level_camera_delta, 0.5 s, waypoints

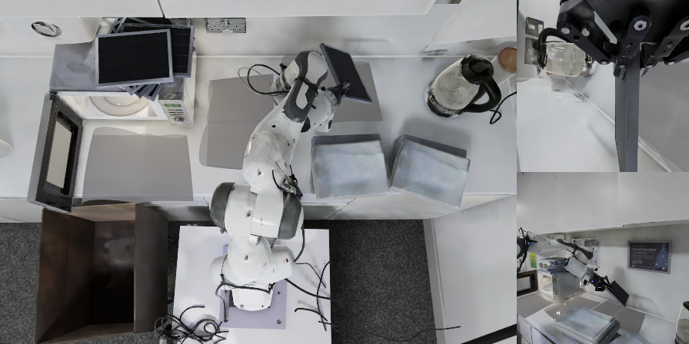R 306 1174 596, 54 59 60, -59 77 -23, 15. Camera 1410, 2 97 25, 100 -2 0

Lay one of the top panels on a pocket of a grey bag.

R555589543505527497485
